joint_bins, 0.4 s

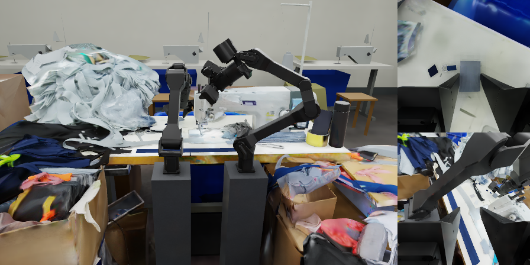R joints 71 35 59 -63 15 -11, 103 18 265, 49 62 -61, 87 -39 30, 34. L joints -7 127 99 -39 -11 -31, 519 115 35, 41 15 -90, 44 -90 5, 32. Camera -944 91 525, 93 -5 -37, -5 -100 1

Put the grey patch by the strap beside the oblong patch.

128 128 128 128 128 128 99 128 125 124 132 129 129 66
